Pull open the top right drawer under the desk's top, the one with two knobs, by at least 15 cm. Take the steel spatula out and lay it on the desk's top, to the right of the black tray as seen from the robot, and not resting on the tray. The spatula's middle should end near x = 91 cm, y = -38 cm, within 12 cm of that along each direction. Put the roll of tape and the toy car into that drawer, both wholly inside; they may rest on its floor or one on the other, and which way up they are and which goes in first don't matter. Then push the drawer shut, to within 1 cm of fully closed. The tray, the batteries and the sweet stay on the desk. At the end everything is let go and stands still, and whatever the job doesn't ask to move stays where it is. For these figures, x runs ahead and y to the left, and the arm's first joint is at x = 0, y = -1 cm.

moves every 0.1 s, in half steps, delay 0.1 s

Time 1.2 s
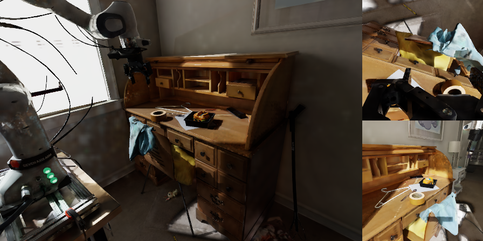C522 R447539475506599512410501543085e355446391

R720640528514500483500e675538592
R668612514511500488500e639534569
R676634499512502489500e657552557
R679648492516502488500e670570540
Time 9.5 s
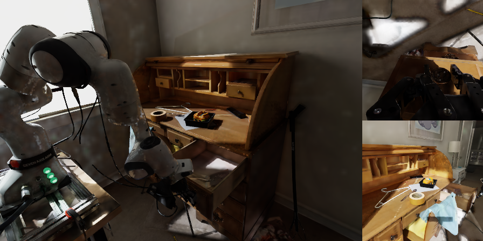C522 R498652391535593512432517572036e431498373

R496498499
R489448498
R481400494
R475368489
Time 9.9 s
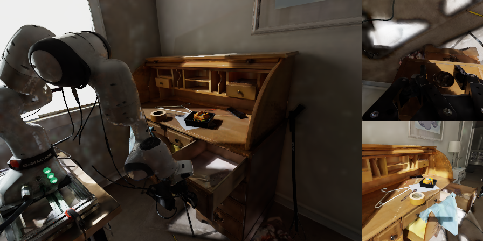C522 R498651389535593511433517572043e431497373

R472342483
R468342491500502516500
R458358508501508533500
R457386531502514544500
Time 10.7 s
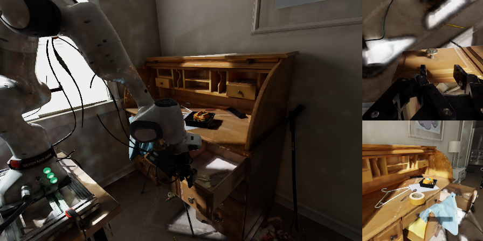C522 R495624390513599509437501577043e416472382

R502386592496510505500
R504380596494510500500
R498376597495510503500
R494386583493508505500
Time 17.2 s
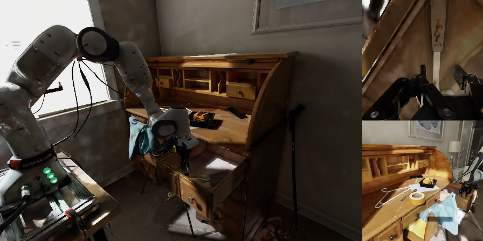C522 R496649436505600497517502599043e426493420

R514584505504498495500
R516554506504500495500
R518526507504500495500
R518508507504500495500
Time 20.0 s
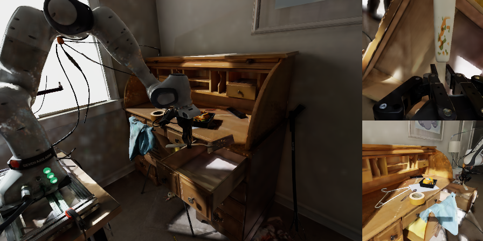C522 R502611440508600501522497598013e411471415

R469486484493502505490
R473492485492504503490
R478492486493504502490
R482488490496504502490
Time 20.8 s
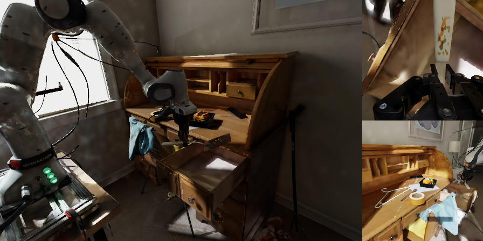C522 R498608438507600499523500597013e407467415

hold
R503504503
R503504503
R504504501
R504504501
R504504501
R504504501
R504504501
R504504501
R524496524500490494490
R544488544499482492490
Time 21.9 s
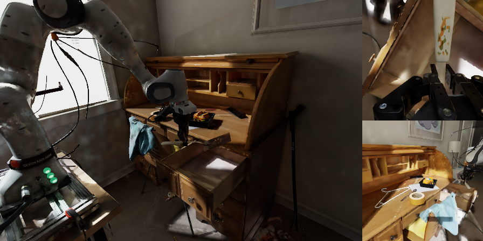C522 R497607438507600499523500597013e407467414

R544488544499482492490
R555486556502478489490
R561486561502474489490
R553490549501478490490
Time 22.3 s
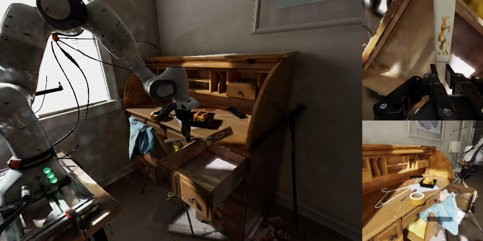C522 R502604444511599499516499599013e408468416

R562488554502476489490
R566488558501474487490
R554492547502478489490
R562490554502476489490
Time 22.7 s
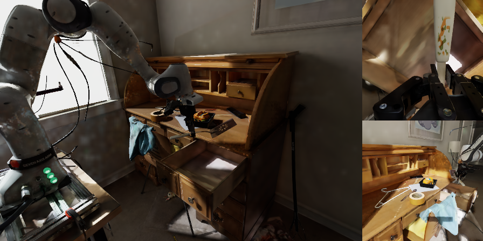C522 R509602451515599501506498600013e409470417

R566488561502474486490
R556490549502478489490
R563488555503476487490
R568488559502474486490
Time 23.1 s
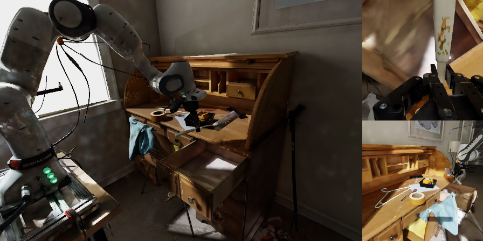C522 R515599459520598503495497600013e411472419

R559492548502478489490
R565490554503476487490
R569490558502474486490
R580486567503470484490
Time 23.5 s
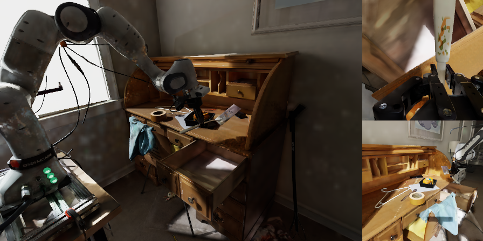C522 R522596466524597506485498599013e413475421

R566490552503476487490
R574500552503478487490
R583506548502478489490
R594510553503476487490
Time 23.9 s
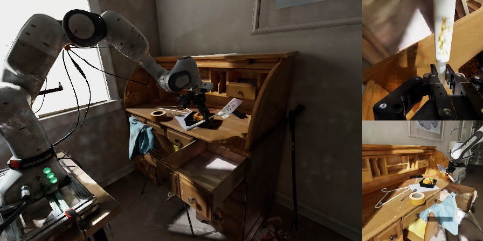C522 R530594474529595509474498597013e416480422

R603518553502476489490
R608526549502476489490
R608532547502478491490
R608538544502478491490
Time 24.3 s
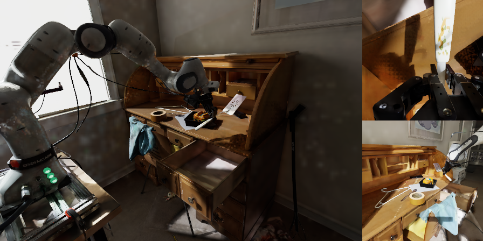C522 R541595481533593513464499593013e422490424

R604544543502480491490
R589560535504484493490
R574578530504488493490
R551594518504492495490
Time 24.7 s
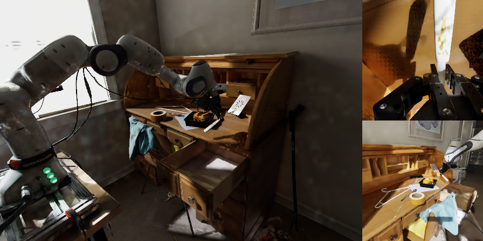C522 R552600486535592516457501590013e428505425

R533602511503496497490
R520586504
R516562500
R513538501
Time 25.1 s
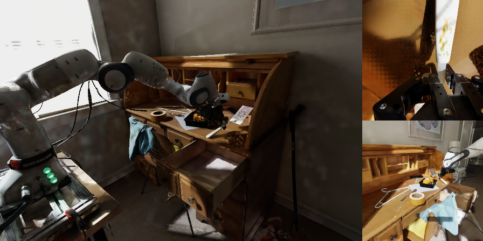C522 R555613487535592516456501590014e431519426

R513520501
R511512499
R511508499
R508508499
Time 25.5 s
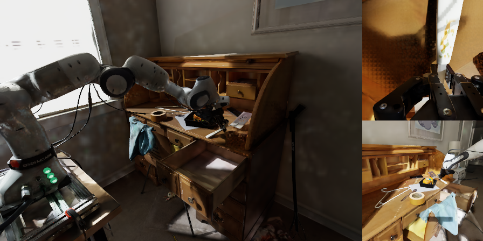C522 R556616487535592517456501590013e431523427

R508508499
R507508498501498498525
R507508498501500498525
R497458495500500500525
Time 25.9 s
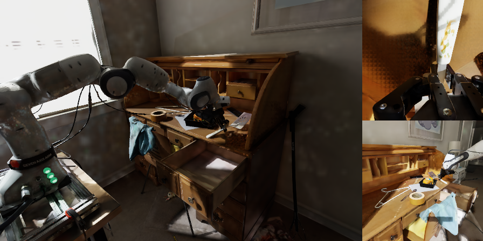C522 R557617487536592517456500590018e431524426

R485408492500500500516
R476380497500494500507
R462372498496490502500
R445388511490476502540
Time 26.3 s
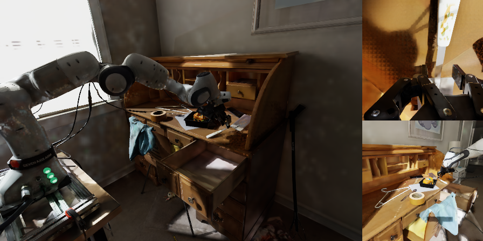C522 R559608488538590519455501589039e431520426

R433412521485464502540
R427442532482454503540
R429464536482450503537
R432468536480448501529
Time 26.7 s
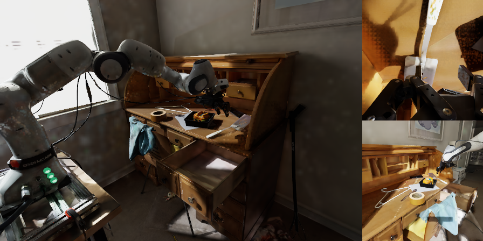C522 R556595493538590521442506581056e429509426

R434464533480448499520
R435464531480446499512
R434464530480446499500
R434472527479446500500
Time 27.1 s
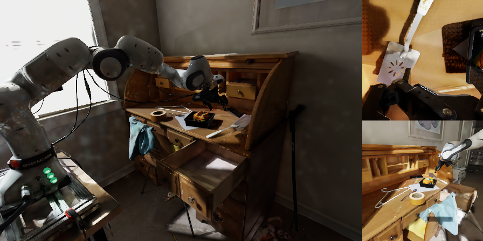C522 R550590502535590524421515560085e428506426

R435480523480446499500
R435490520479446497500
R436498518479446497500
R435500517479446497500
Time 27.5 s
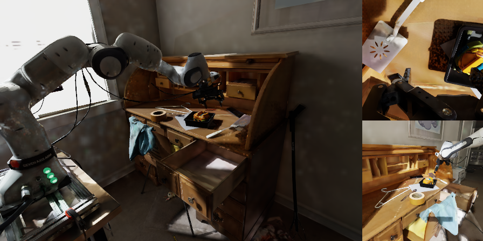C522 R545588508533591526410521538085e427504427

R435498520479446497500
R436496521479446497500
R436494521479446497500
R438494523479446497500
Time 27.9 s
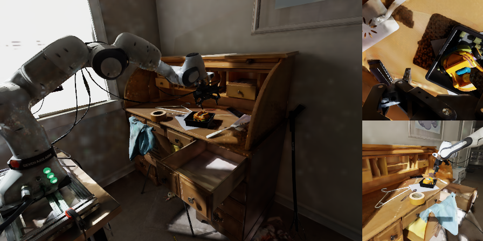C522 R539588514529592527404528507085e427503427

R439494521479446497500
R442492521481448497500
R446492519481452497500
R453492515486462498500
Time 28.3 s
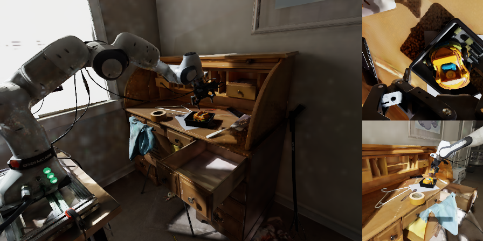C522 R533588519525593527408531479085e426503428

R458494511486468498500
R464494508487472499500
R465494507487476499500
R467494508489478501500
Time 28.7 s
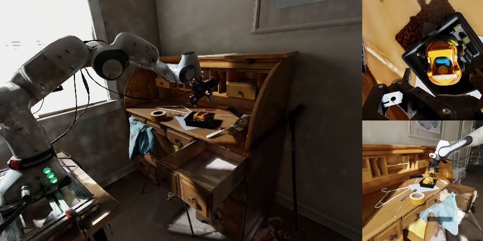C522 R530588521524593527413532463085e426503429

R468494509489478501500
R471494509490482499500
R474496509492484501500
R476498506492490501500
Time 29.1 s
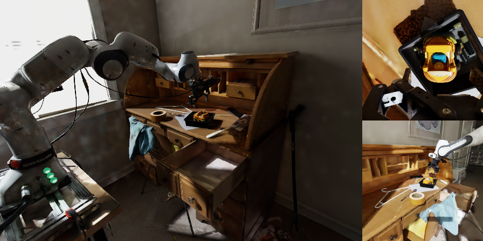C522 R528588523522594526418532453085e426503429

R478498504493494502500
R482498503493496502500
R482498503495498503500
R482498503
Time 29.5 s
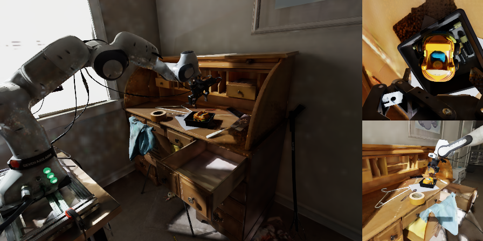C522 R527588523521594525420532449085e426503429

R482498503
R483498504
R487498502
R494496498
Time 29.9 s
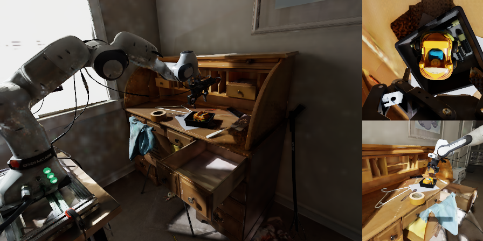C522 R526588524520595524420530448085e425503430

R500496494
R502496491
R501496493
R498496496
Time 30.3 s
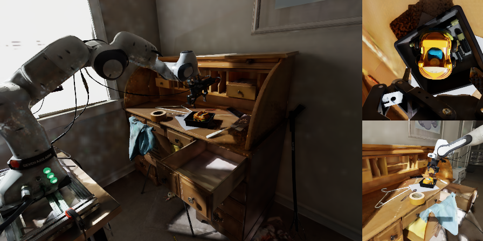C522 R525588524520595524420530448085e425502430

R496498499
R494500500
R493502502
R494502500
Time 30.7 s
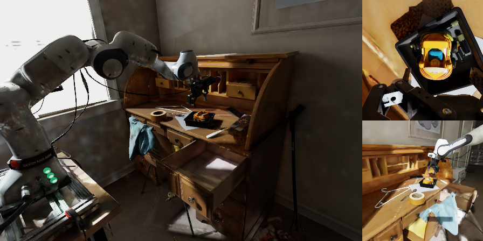C522 R526587524520595523420530448085e425502430

R496502499
R497502497
hold
hold
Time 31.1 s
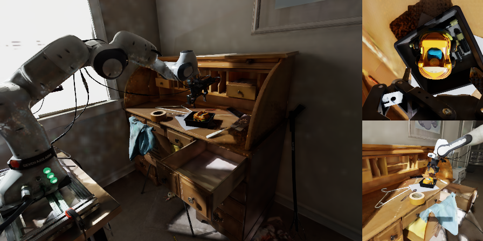C522 R525587524520595523420530448085e425502430

hold
hold
hold
hold
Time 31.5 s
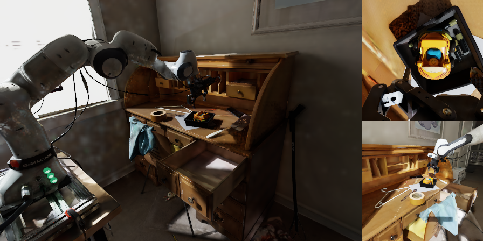C522 R525587524520595523420529448085e425502430

hold
R506530505497500497500
R509560511493502496500
R512586516491502495500
R520604526491502495500
R529610533494500492500
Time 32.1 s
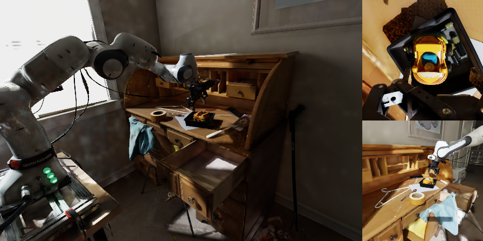C522 R524594523519596520419527448085e425505432

R536596534497500492500
R540582530501500493500
R536552523501500493500
R531530514
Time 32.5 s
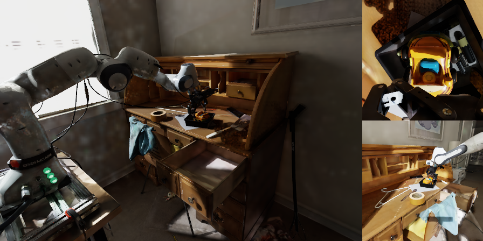C522 R525605526520596519419527448085e425516436

R525514508
R519506506498496496500
R516506503497496497500
R513510503497496497500
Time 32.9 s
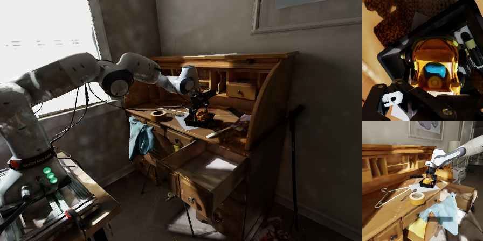C522 R527608527521596520419528449085e425522437

R513508506
R519500506
R516496500501500496460
R513492498501502498460
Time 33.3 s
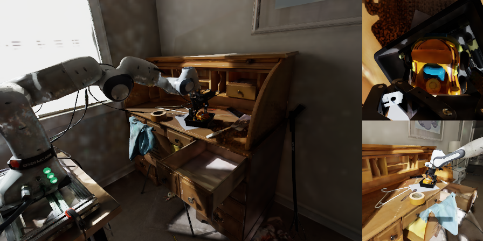C522 R527610528521596518420528447085e424526439

R510490498501502498460
R508490499501502498460
R507492498501500498460
R507492498501500498460
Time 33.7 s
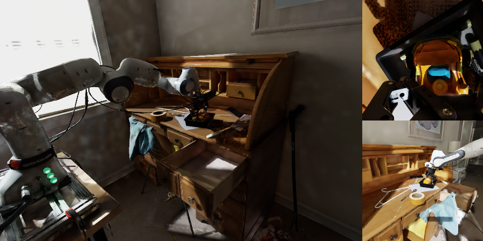C522 R528610528522596518420528447069e424528439

R504444498501500498460
R504396498
R503352481
R497322460
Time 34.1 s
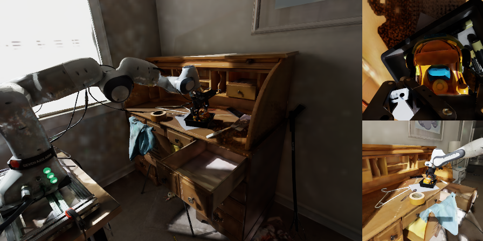C522 R530606528523595519420530448069e424526439

R487358457
R477392448498500506490
R468428448496500507490
R466460460496498507490
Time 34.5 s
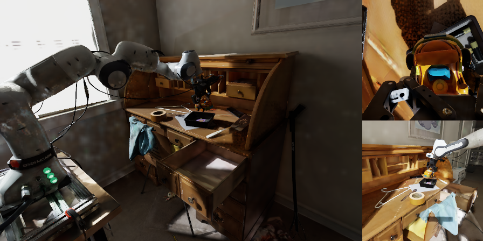C522 R533586524525595520420532448069e425512435

R467476471498500506490
R470482482
R474482490
R478480492
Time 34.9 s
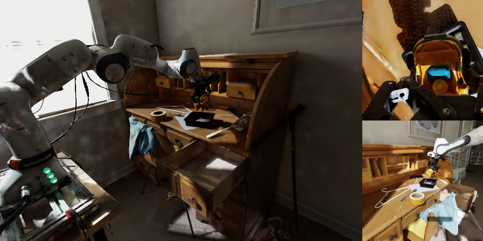C522 R531585521523596518420529448069e425507433

R482476493
R482478493
R481488494
R477504496
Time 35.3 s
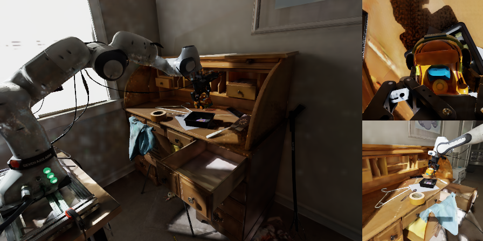C522 R532581520524595519420531448069e425503431

R476520500
R482526503
R492522503
R500512503
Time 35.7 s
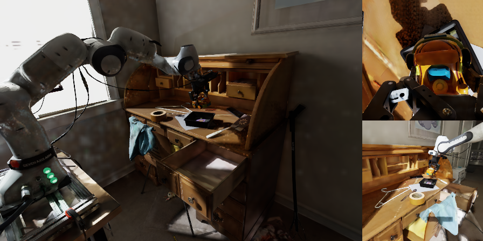C522 R528582520522596519420529448069e424500430

R506502502
R509498502
R509498502
R509498502
R507498504
R507498504
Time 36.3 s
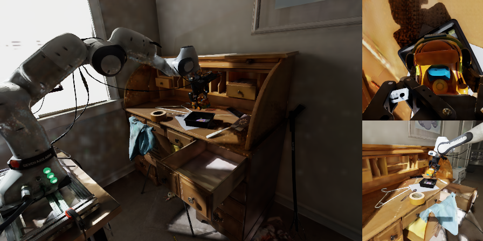C522 R528582520522596519419529448069e424500430

R506500502
R503504503
R502506501
R500506503
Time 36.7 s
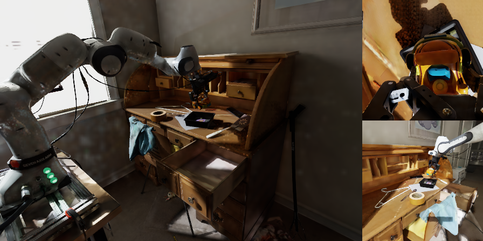C522 R529582520522596519419529448069e424500430

R500504503
hold
hold
hold
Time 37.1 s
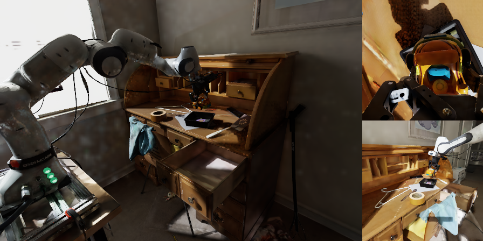C522 R529583520522596519419529449069e424501430

hold
hold
R498500496
hold
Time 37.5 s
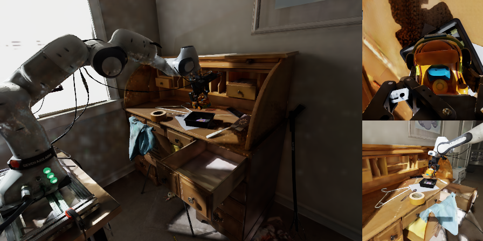C522 R529582520522596519419529448069e424501431

hold
R499504467500510500490
R500506436502520501490
R498508411503530503490
R494506391503538503490
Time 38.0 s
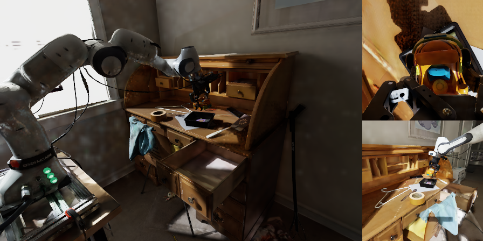C522 R529583519523596518418529450069e424501430

R485502383503542503490
R477500384505542504490
R470500386505542504490
R467500386505542504490
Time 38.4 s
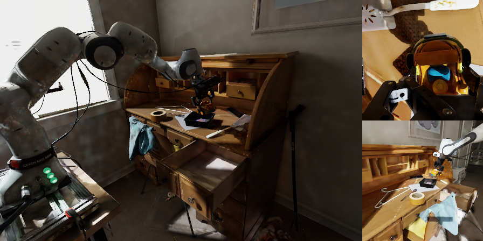C522 R533586503525596514410528467069e424493424

R467500386505542504490
R468500387505544504490
R467500389506544505490
R468500390507544504490
